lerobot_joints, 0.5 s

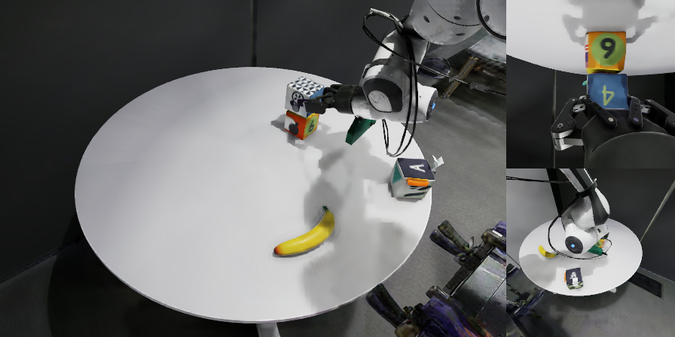R joints -4 58 -17 -95 147 131 -149, 768 -190 127, 92 13 -36, -14 99 0, 69. Camera 215 473 679, 55 -45 -70, -64 -77 1
{"j1.pos": -3.8, "j2.pos": 57.7, "j3.pos": -17.4, "j4.pos": -95.0, "j5.pos": 146.8, "j6.pos": 130.7, "j7.pos": -149.1, "grip.pos": 82}

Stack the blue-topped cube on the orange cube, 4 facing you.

{"j1.pos": -3.8, "j2.pos": 57.4, "j3.pos": -17.5, "j4.pos": -95.4, "j5.pos": 146.8, "j6.pos": 130.6, "j7.pos": -149.0, "grip.pos": 33}
